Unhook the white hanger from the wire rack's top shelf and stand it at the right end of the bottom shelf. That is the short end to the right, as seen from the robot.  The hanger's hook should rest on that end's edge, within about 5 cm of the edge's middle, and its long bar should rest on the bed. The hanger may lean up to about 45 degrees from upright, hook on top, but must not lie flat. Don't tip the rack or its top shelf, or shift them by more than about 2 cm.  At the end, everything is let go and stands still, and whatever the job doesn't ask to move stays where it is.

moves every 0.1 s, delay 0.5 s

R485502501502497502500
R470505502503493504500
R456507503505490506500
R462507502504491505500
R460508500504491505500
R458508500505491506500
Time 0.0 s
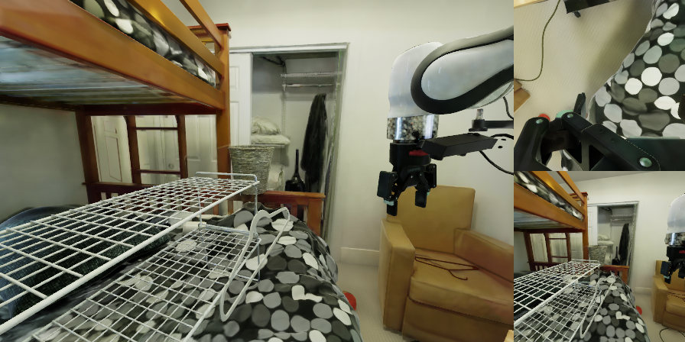C511 R590549363511599502405511470088e643467258

R451509499505489508500
R462507498504491506500
R461508496504491506500
R459507495505491507500
R452508493505489508500
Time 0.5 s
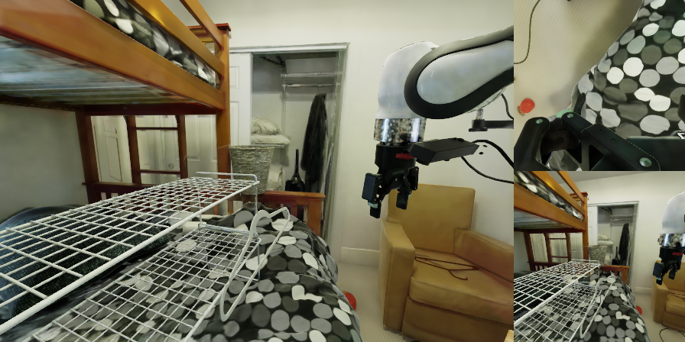C511 R578550363506600507408508461088e644465262

R463507493504491506500
R462507491504491506500
R460507490504490506500
R454508488505489507500
R463507490504491506500
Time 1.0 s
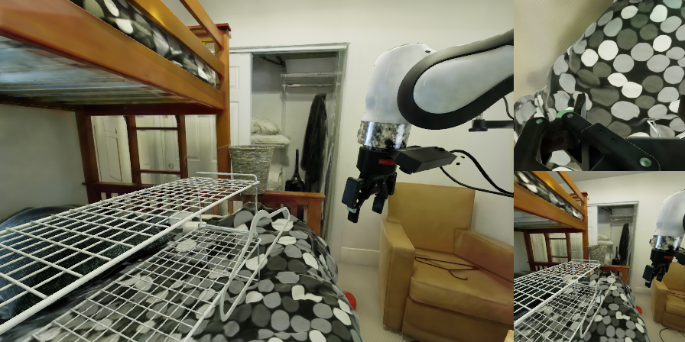C511 R563552362498599513413505451088e644463266

R463508488504491506500
R461508487504491507500
R455508484505490507500
R465507487503492506500
R464508486503492506500
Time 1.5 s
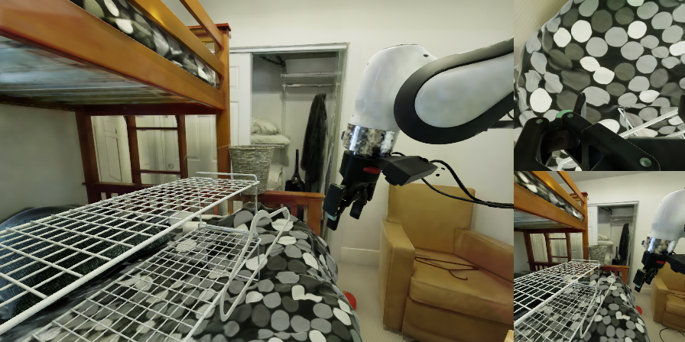C511 R549554358490598518419502441088e644461270

R461508485503492506500
R458508483504492507500
R464507485503493505500
R468507486502494505500
R471505488502495505500
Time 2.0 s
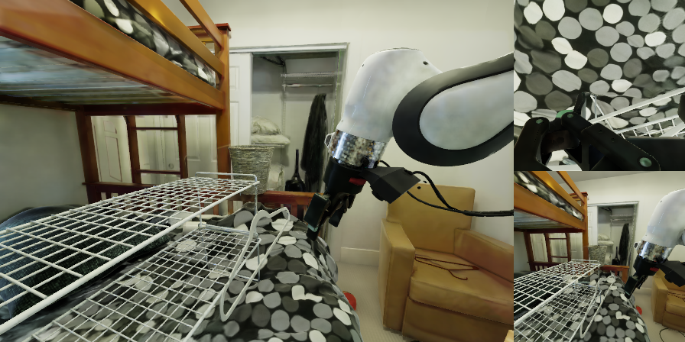C511 R536557353482596521426501432088e641459274

R472503489502496505500
R474502490501497504500
R477501491501498504500
R479500493501498504500
R481500494501498503500
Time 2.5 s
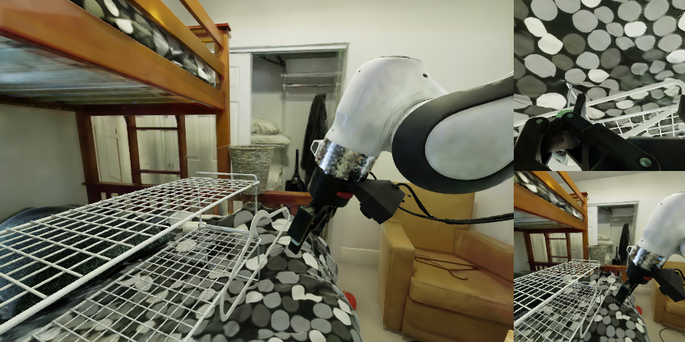C511 R525560347475594524434501425088e637456278

R483499495500498503500
R483499495500499503500
R483499495501499503500
R485499496501499503500
R488498498
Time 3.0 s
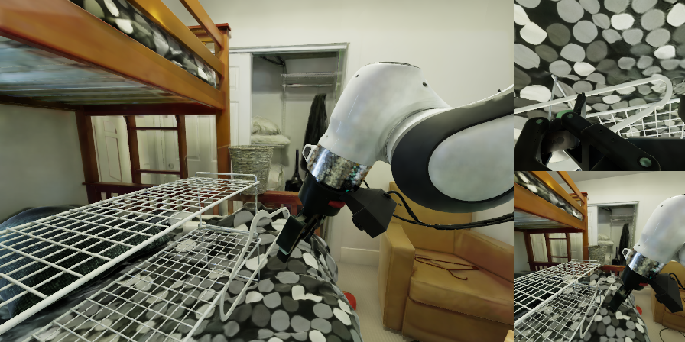C511 R518562344471592524437500422088e634455280

R491497500
R492497501
R493496501
R493496501
R494497501
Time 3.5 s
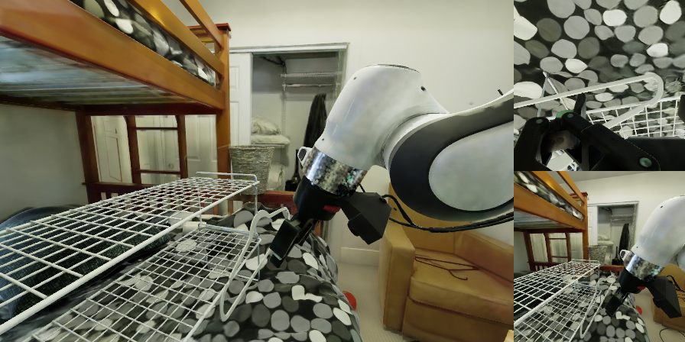C511 R515562342469592524439500421088e632455281

R496499500
R498500500
hold
hold
hold
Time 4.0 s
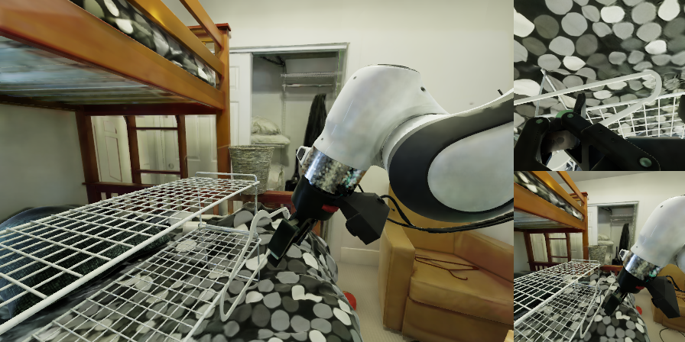C511 R514562342467591524439499421088e631455282

hold
R488508497500498499460
R476516494499497499460
R467523492499496498460
R462530494498495498467
R460533496497494497477
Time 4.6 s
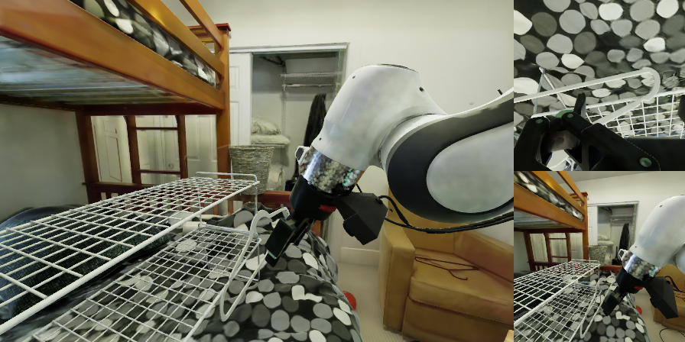C511 R513562342467591524439499421088e630454282

R460534497497494498486
R461536499496495498500
R462538500496495498500
R466536501496496498500
R470536502496497499500
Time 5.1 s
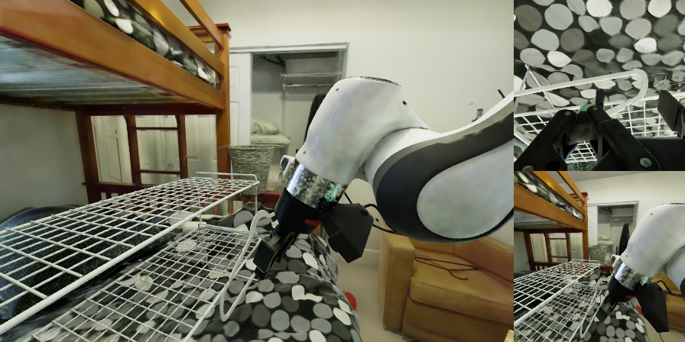C511 R505567338467591524443501418051e622453288

R475533503496497500500
R479530504497498500500
R484525504497499500500
R488520506
R490517505
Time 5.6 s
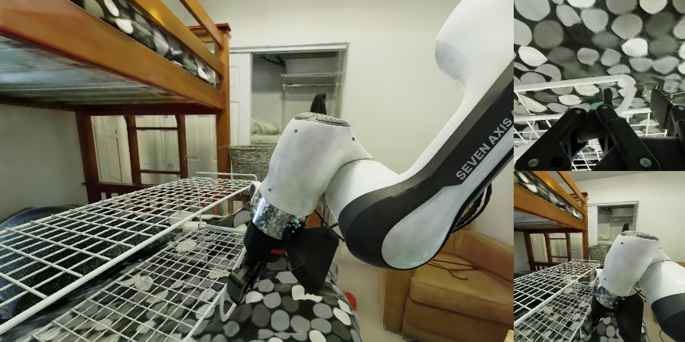C511 R493580337469593520449502414042e605454304

R492514504
R494511503
R495510503
R496509504501499499500
R497509505
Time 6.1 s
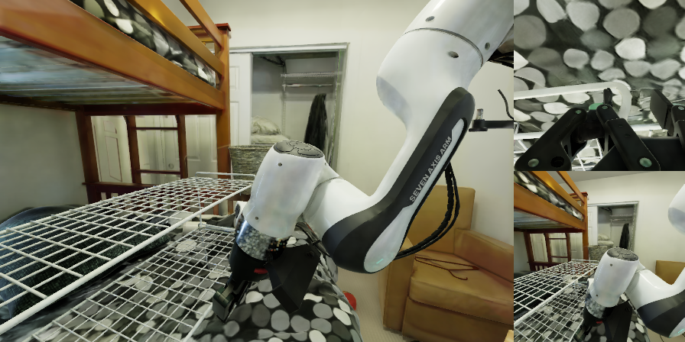C511 R487590338468593517451499413042e596458320

R497508505
R499505505
R499503504
R500501504
R500500504
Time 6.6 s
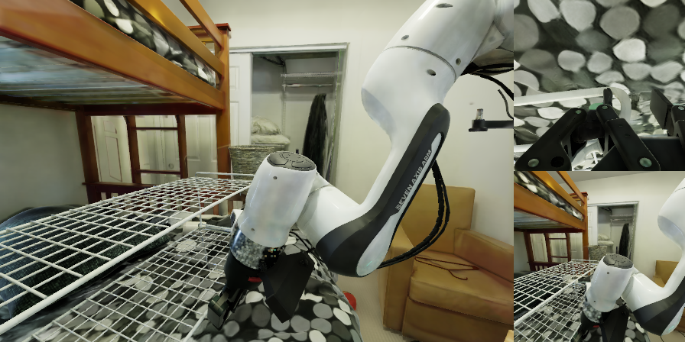C511 R485594338468593516451498413042e593461325

R501500504
R501500504
R502500504
R501499503
R501499502
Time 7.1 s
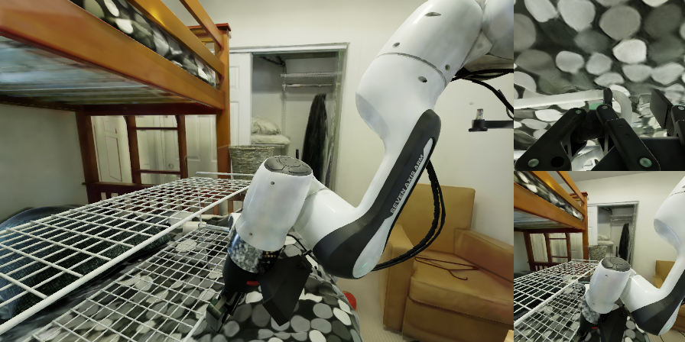C511 R484595338468594515452498412042e591462326

R501499501
R502499501
R502499501
R502499501
R502499501
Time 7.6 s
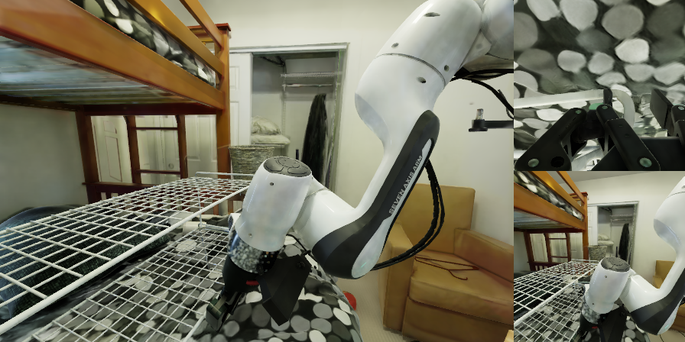C511 R484596339468594516452498412042e591462326

R502499501
R502499501
R502499501
R502499501500500500460
R502499501500500500460
R502499501500500500461
R502500500500500499471
R502500500500500499481
R502500500500500500485
R501500499500500500485
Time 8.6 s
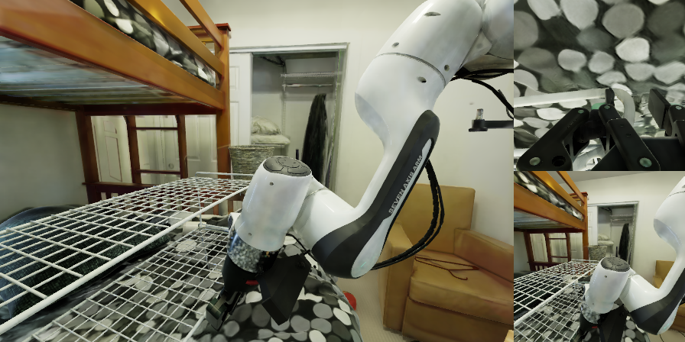C511 R484596339468593516452499412034e591462326

R501500499500500500485
hold
hold
hold
hold
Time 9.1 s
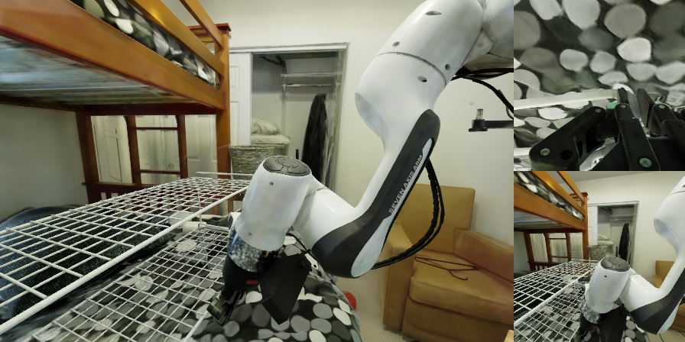C511 R484596339469594516452499412015e592462325

R511495495497500495490
R521491490495500489490
R524478490495499488490
R522466491496499489490
R517457496498498492490
R513453500500498494490
R508465502501498497490
R505479503
R502490503
R501498503
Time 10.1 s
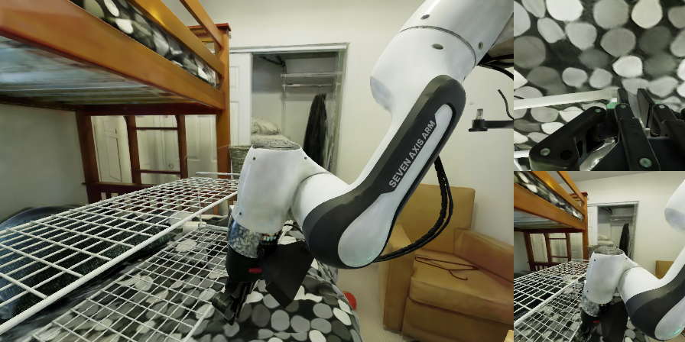C511 R490590335480597510450499413015e596459320

R499499503
R497499503
R496498501
R495498500
R495498499
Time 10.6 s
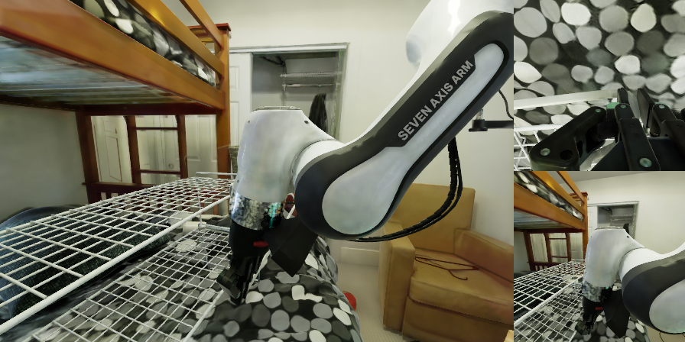C511 R493580335484598511451502413015e602455308

R495498499
R496498499
R497499500
R498500500
hold
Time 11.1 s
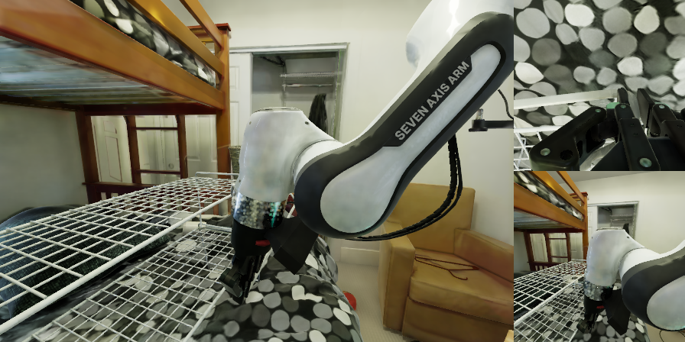C511 R494580336484598511451501413015e602455308

hold
hold
hold
hold
hold
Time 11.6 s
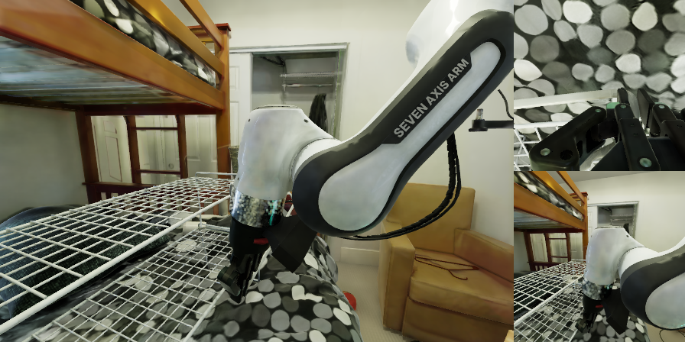C511 R493579336483598510452501412015e602455308

hold
hold
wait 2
R514496500
R528493499500499498490
R542490504501498498490
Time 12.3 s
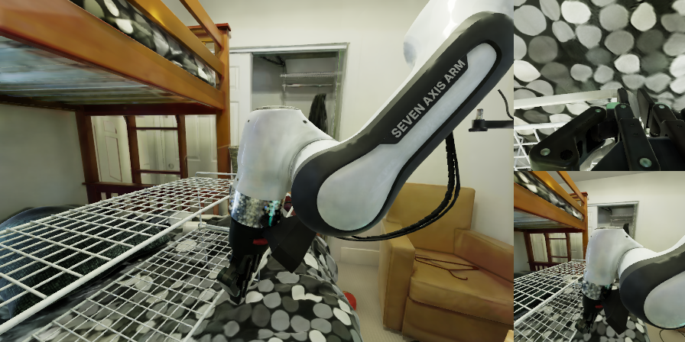C511 R492580335483598510452500412015e602455308

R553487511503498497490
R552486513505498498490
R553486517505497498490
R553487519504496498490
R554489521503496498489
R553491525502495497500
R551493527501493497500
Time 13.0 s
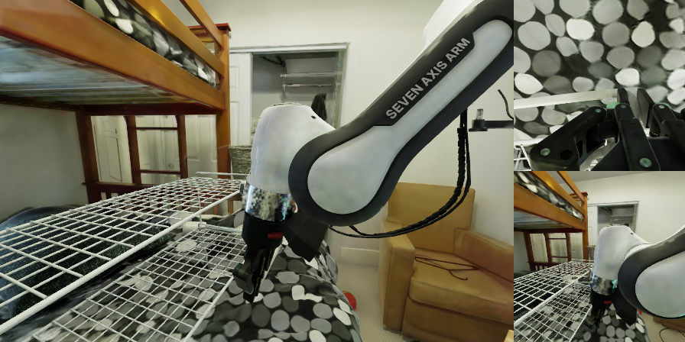C511 R500579336485599504454497411015e606454301

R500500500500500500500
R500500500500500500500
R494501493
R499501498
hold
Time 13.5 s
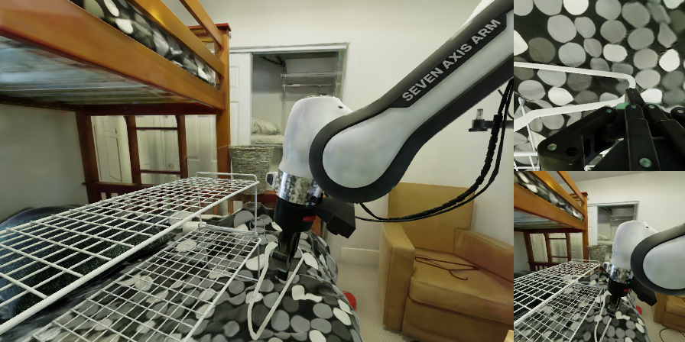C511 R516575345488599505460499409000e614453290

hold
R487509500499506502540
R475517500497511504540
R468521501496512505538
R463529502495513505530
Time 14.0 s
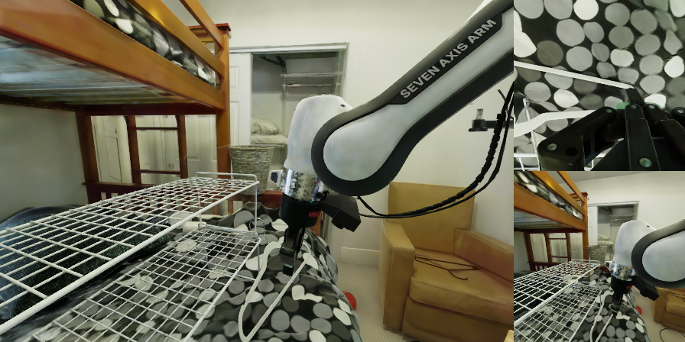C511 R518575346489599504462499408000e614453290

R462535504495514506521
R464534504495513505512
R466539502495512505500
R468541501496511505500
R471539500496509505500
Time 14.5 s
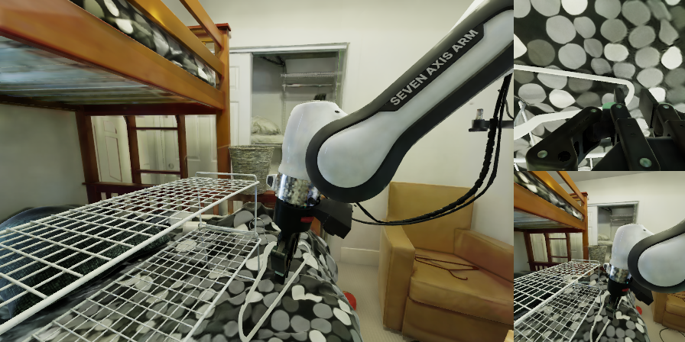C511 R513578345487599502455496411026e611453295

R474542499496508505500
R477542500497507505500
R481536499497506504500
R483533496498505503500
R485528496499503503500
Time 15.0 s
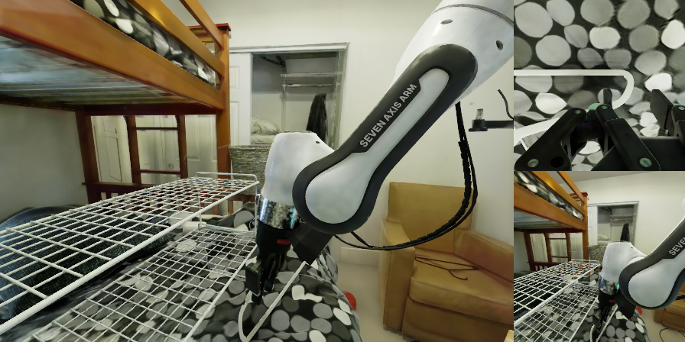C511 R504590346483599500444491418043e602456313

R486523496500503503500
R488520496500502503500
R489516497500502502500
R491513498
R491511498
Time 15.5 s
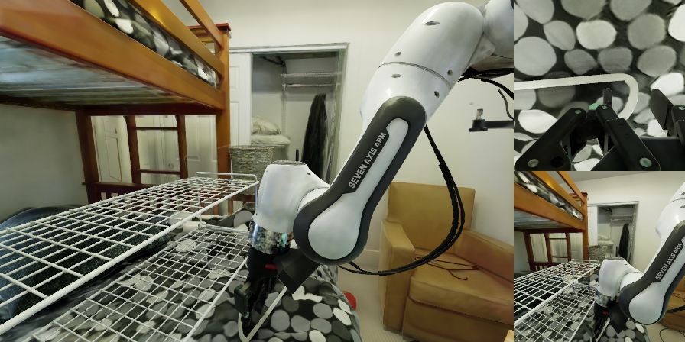C511 R499604346481598498439486422043e593462328

R492511498500502503500
R492511497500502503500
R493510497
R494507497
R494504497
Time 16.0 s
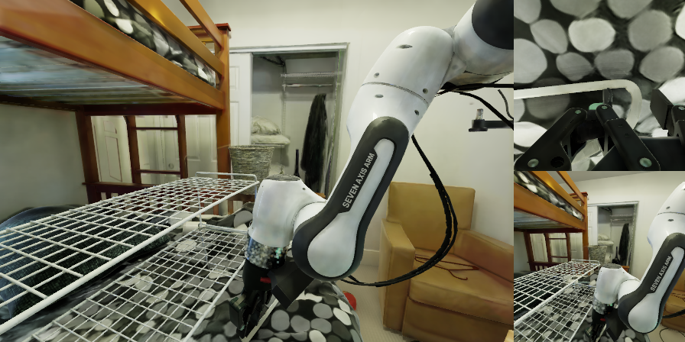C511 R496610346481598497438486423043e588466332

R495502497
R495501498
R497501498
R499501498
hold
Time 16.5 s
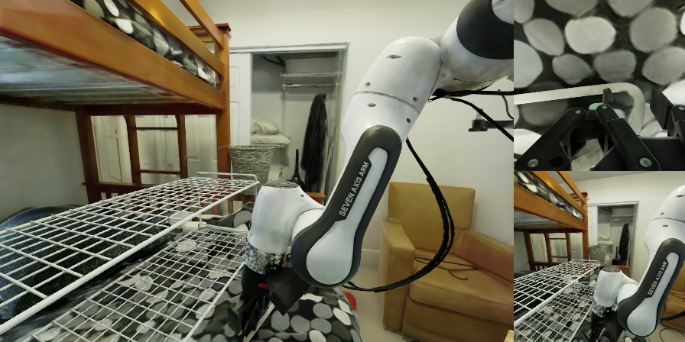C511 R495613346480598497438485423043e586468334

hold
hold
hold
hold
hold
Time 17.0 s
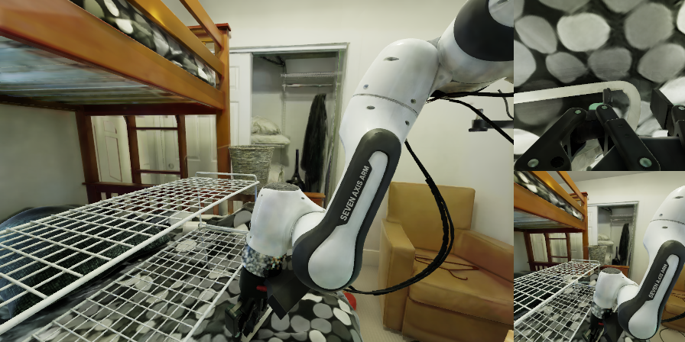C511 R494614345478598497437484424043e585469334

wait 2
R500499497500499500460
R499499496500499500460
R499499496500500500461
R499499496500500500470
R499499498500500500480
R500499499501500500485
R500499499501500500485
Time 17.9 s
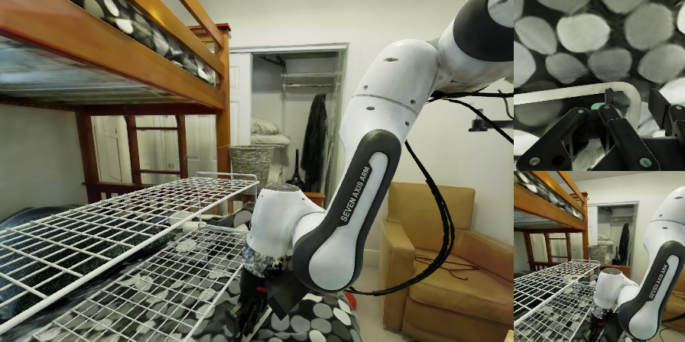C511 R494614345478598497437484424034e585469334

R500499500500500500485
hold
hold
hold
hold
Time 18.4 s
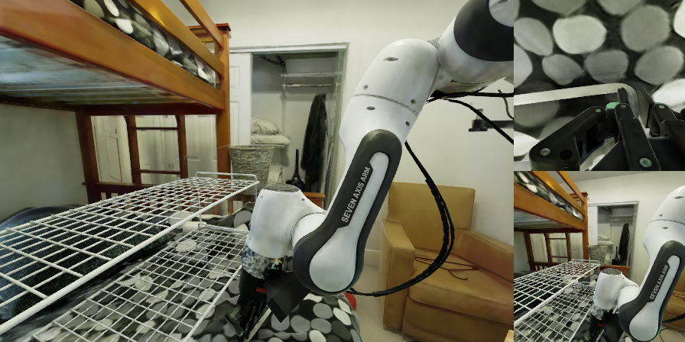C511 R494614344478598497437484424015e585469333

hold
hold
hold
hold
hold
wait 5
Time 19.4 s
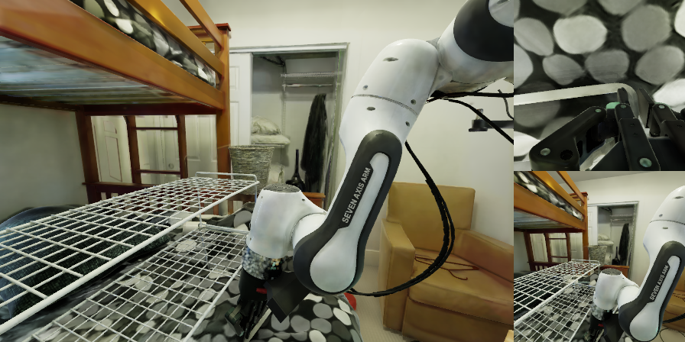C511 R494614345478598498437484424015e585469333

hold
hold
hold
hold
R505489503501499499490
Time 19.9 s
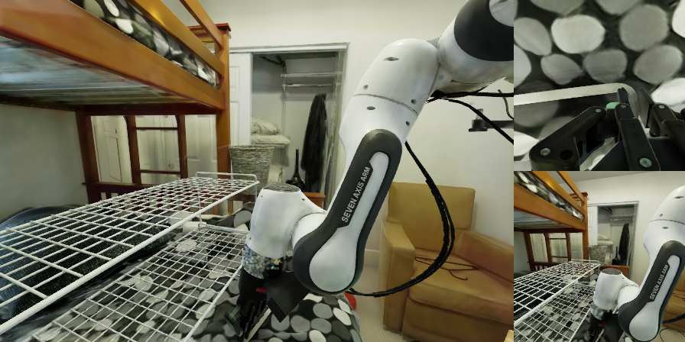C511 R493614344478597497437484424015e585469333

R509478507501498499490
R520466512501494499490
R530458517501490498490
R542456523502485497490
R550456527502481497490
R550463528503479497490
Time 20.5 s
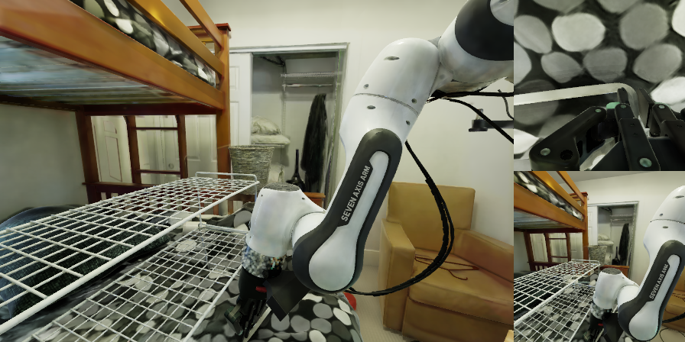C511 R493613345477597497438483423015e586468333

R547468529504478497490
R536477522504482497490
R531480523504482497490
R528481526503480497490
R526482532503477497490
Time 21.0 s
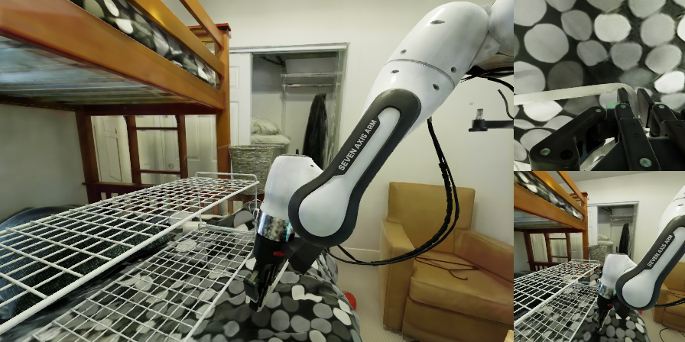C511 R503598352478597492451482415015e599460328

R524483537503476498490
R519485541502476499490
R516488542502476499490
R513492543502475499490
R510496543502475499490
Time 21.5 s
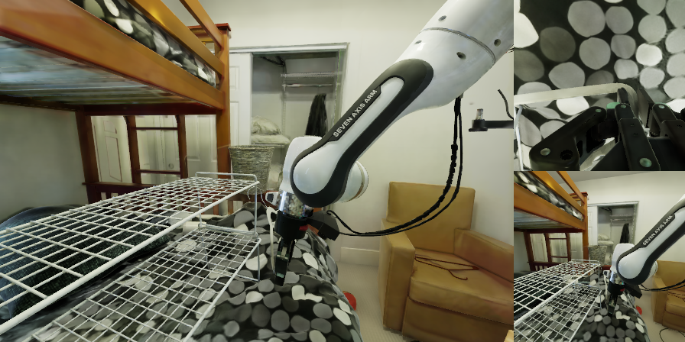C511 R517591361484598490474486404015e605455316

R506502543501475499490
R504506543501475499490
R501511544500475500490
R500514544500475500490
R499517543500475501490
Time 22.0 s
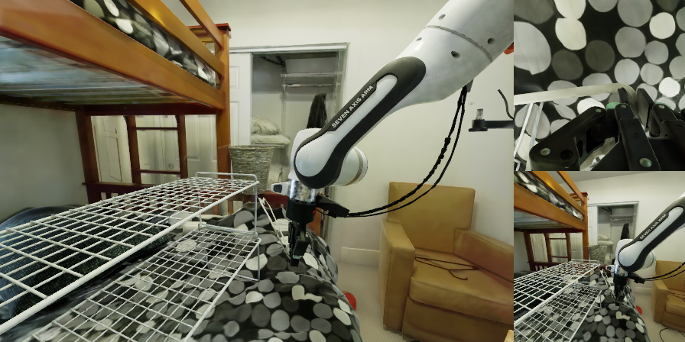C511 R527588374490599491504491400015e606455317

R499520543501476501490
R498522540501477501490
R497522537501480501490
R495520532500483501490
R494518528500486501490
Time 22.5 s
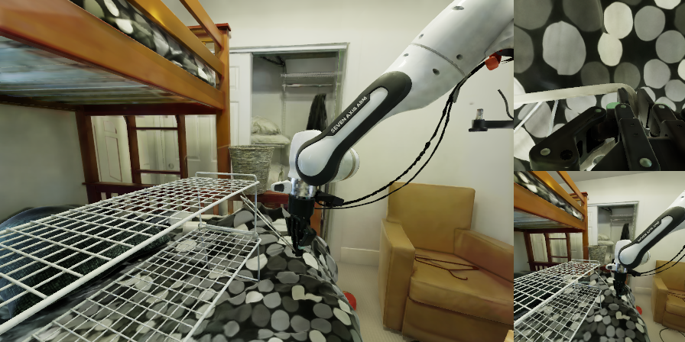C511 R532590387496600492535494407015e608457327

R493516525500488501490
R494514522501490501490
R494512519501492501490
R494512518501493501490
R494511518501494501490
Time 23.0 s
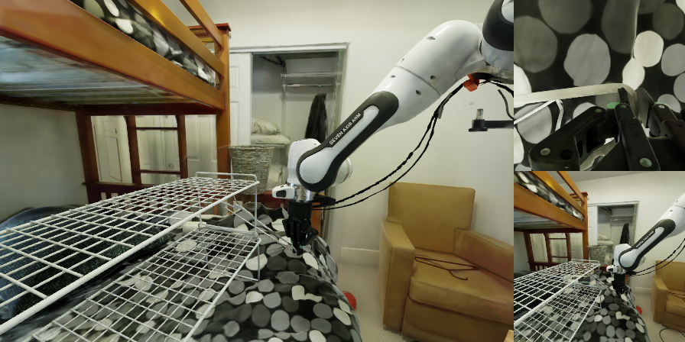C511 R535596398498600493559495419015e609462339

R494512518501494501490
R494511517501495501490
R494509514501497501490
R493508512
R493506511
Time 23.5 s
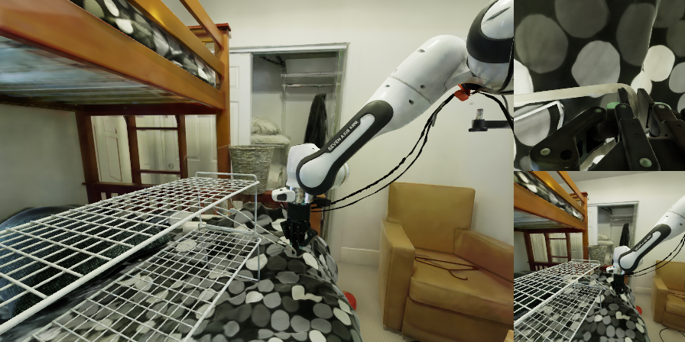C511 R535599402499600493568496427015e610465344

R493506511
R493506511
R493506509
R494505506
R495503503
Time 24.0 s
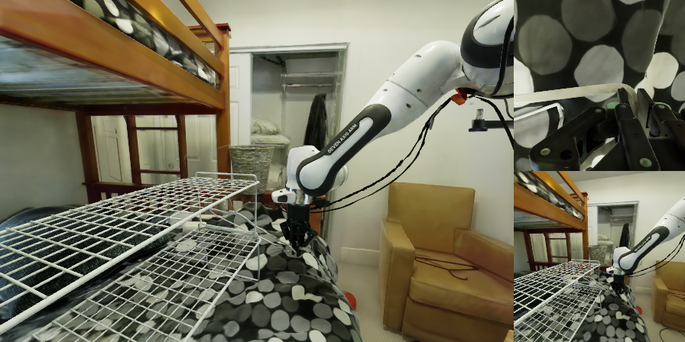C511 R536601404499600493571496430015e610466346

R497501502
hold
hold
hold
R501498499
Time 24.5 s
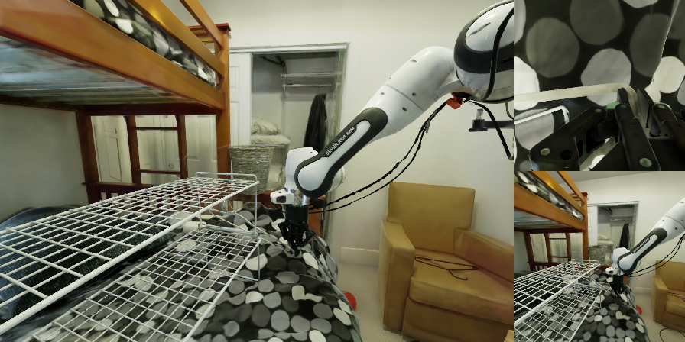C511 R534602406498600493572496431015e610468349

R502499499
R502499499
R502499499
R502499499
R502499499
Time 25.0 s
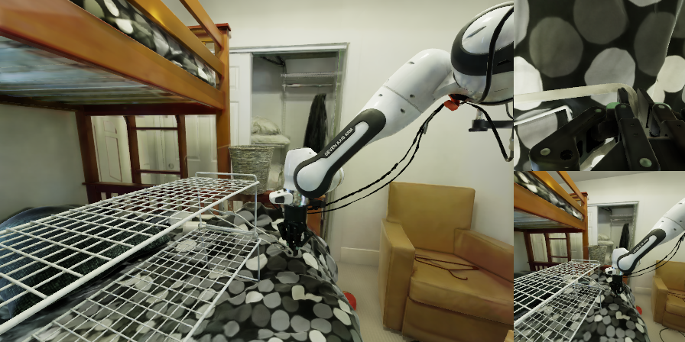C511 R533603407498600494571497430015e610469350

R506508506501493499490
R510518514502487499490
R510527520502483500490
R507533522501483501490
R502529517499487502490
R498527516499489502490
R496523515499490502490
R495520515499491501490
R495517513499493501490
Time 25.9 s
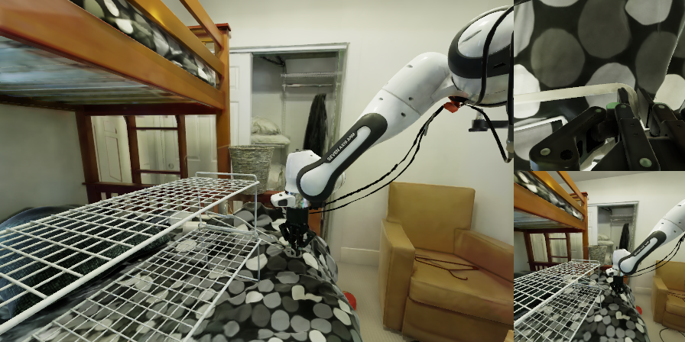C511 R537606410500600497578498437015e610470351

R495516512499494501490
R496515510499495501490
R496514509499496501490
R496514509499496502490
R496514509499497502490
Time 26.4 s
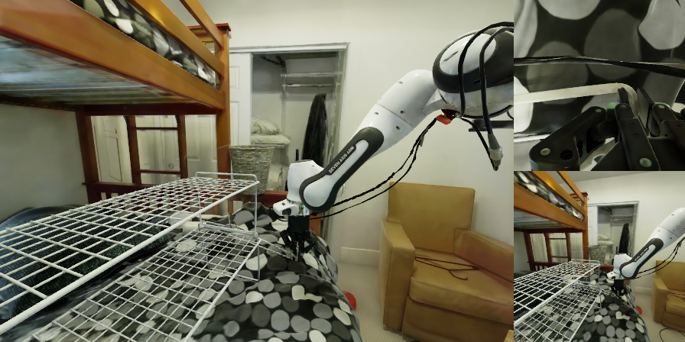C511 R539613415500600498584499446015e610475357

R497513509498497501490
R497511507498497501490
R496509506498497501490
R496507504
R497506504
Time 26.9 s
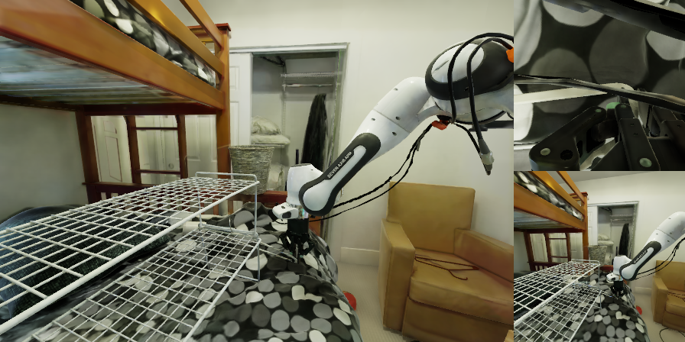C511 R539617417500600498586499449015e610478360

R497505503
R497505503
R498505503
R499504502
R500502501
